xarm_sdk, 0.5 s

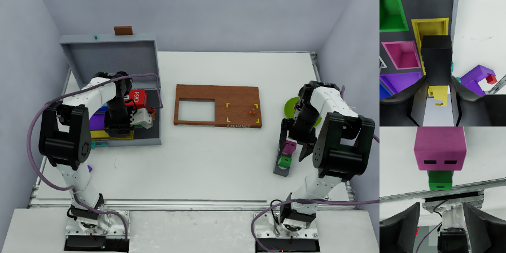R 220 -337 106, -25 8 -97, -31 -95 0, 61. L 310 285 90, -11 2 -99, -99 -8 11, 30. Camera -166 6 976, 49 0 -87, 1 -100 0
right.set_servo_cartesian([219.9, -336.9, 105.8, 179.7, 14.9, -18.0])
right.set_gripper_position(592)
left.set_servo_cartesian([309.8, 285.3, 89.6, 173.9, 1.8, -85.7])
left.set_gripper_position(286)

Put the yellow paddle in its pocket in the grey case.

right.set_servo_cartesian([219.9, -337.0, 105.8, 179.7, 14.9, -18.1])
right.set_gripper_position(596)
left.set_servo_cartesian([315.0, 284.7, 80.2, 174.5, 1.7, -86.8])
left.set_gripper_position(158)
